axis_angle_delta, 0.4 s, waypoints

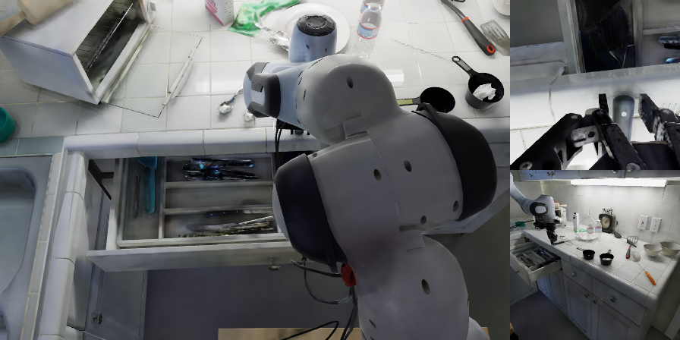R 573 101 234, 0 0 -100, 7 100 0, 33. Camera -16 209 1165, 46 0 -89, -1 -100 -1

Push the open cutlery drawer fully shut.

position: -1.4 1.2 3.5; rotation: -0.46 -0.43 0.78 0.5
